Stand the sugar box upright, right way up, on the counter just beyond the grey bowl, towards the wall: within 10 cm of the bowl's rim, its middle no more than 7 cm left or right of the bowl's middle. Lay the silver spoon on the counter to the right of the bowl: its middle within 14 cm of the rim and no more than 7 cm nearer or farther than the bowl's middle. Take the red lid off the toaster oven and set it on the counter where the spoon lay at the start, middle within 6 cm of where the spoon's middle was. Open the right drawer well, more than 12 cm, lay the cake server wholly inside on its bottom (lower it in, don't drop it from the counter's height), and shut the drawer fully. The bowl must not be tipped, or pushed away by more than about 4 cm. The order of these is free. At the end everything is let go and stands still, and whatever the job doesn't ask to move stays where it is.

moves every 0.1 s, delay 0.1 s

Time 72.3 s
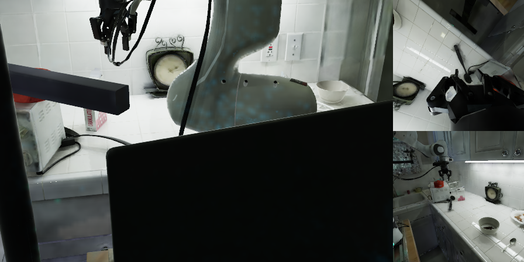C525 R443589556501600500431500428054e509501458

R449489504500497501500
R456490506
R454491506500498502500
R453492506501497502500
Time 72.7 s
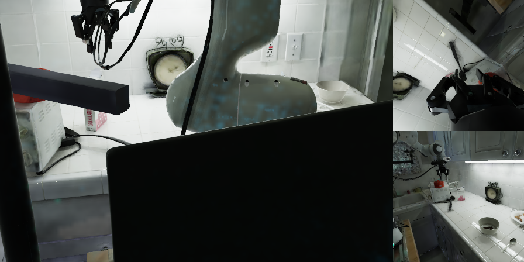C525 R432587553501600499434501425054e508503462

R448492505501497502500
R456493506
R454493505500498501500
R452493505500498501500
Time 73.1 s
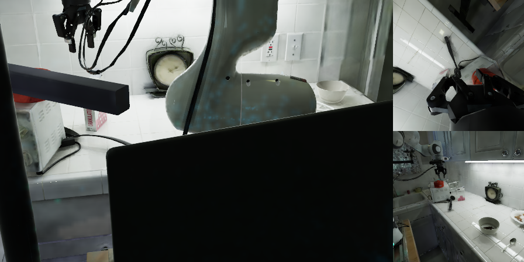C525 R421586550501600500437501422054e505505467

R446493504500498502500
R454494506
R453496506501499502500
R452496507501498501500
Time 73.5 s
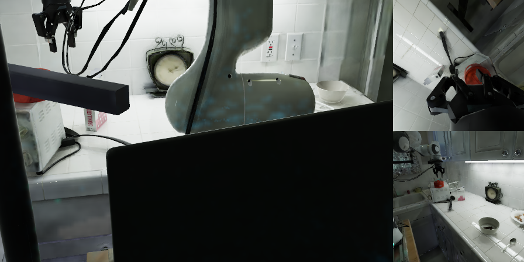C525 R409585547501600499440500420054e501509471

R449497506501498501500
R455497507
R459499508500500502500
R464499510500500502500
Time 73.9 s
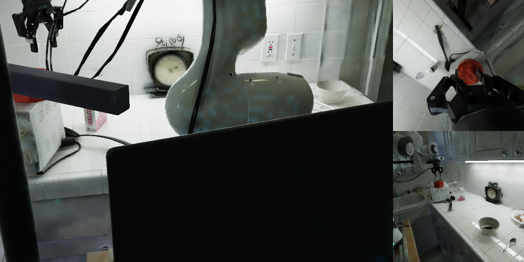C525 R397584544502600500443501418054e495513476

R468499511
R471499510501500501500
R474499510
R477499510
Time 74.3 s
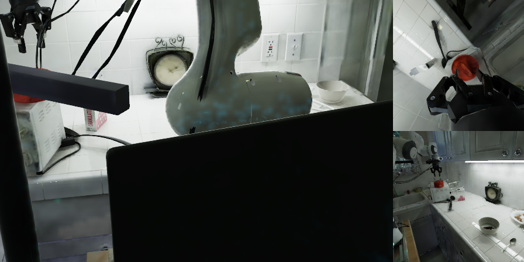C525 R390585543501600499445500416054e491517478

R479499511
R481499511
R482499511501502501500
R482500511
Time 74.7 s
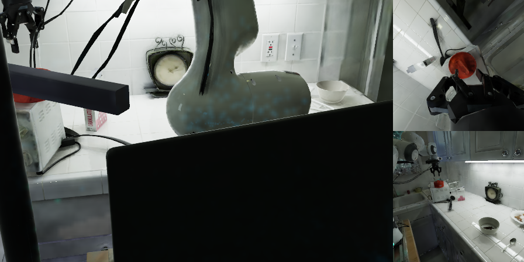C525 R386584542501600499446500416054e487519479

R484500511
R487500512
R490500512
R492500512
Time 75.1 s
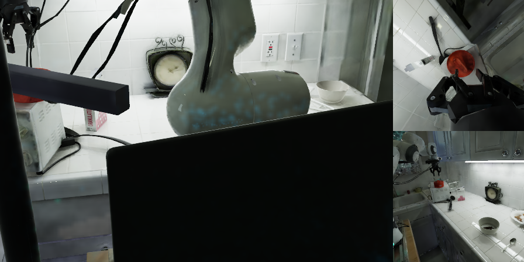C525 R384584542501600499447500415054e485521480

R493500512
R493500511
R493500510
R494499507
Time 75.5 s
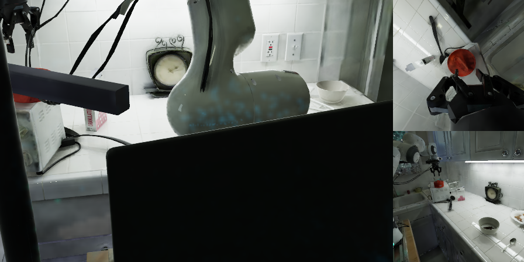C525 R383585543501600500446501416054e485522481

R496498505
R498498503
R500498501
hold
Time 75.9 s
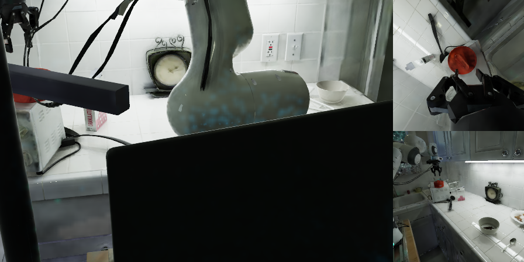C525 R382585545500600500444500417054e483524482

hold
R501500499
R501500499
R502500499
R502500499
R502500499
R502500499
R502500499
R502500499
R502500499
R502500499
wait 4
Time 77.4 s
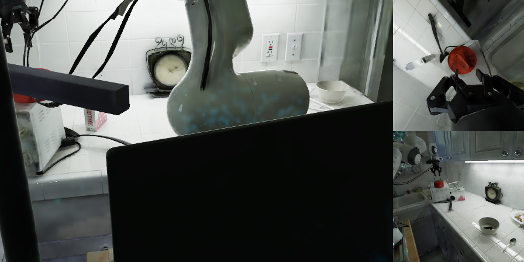C525 R382585545501600500445500417054e483524482

hold
hold
hold
hold
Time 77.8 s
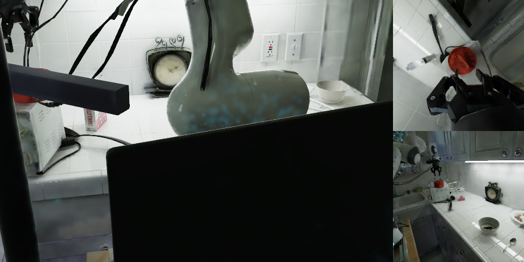C525 R382584545501600500445501417054e483523481

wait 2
R498500500
R498499500
R499502500499492501500
R500505500499485501500
R501508500499479501500
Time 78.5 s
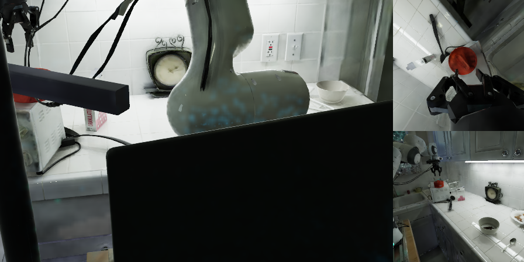C525 R383585545501600500447501415054e484523481

R502509500500475501500
R502510501500474502500
R502510501500473501500
R502510502501472501500
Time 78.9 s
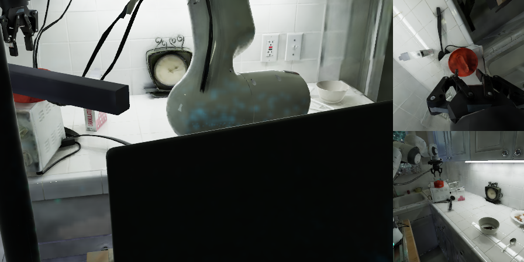C525 R383587544501600499464500407054e485523482

R502509502501472501500
R501509502502472501500
R501509503502472501500
R500514503502479501500
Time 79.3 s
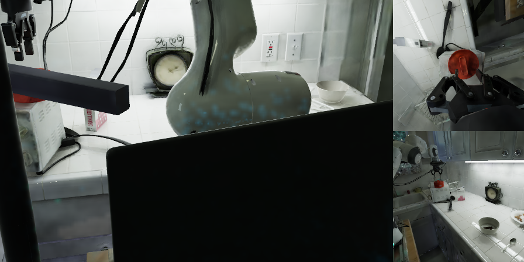C525 R385590544501600498490499401054e487523483

R499517503501486501500
R499518503501492501500
R498516504501494501500
R497514504502495502500
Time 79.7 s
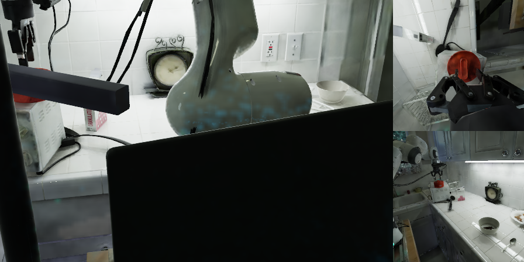C525 R386595544502600499505499400054e488523484

R496512505502496502500
R496511505501496502500
R496510504501497501500
R496510505501497501500
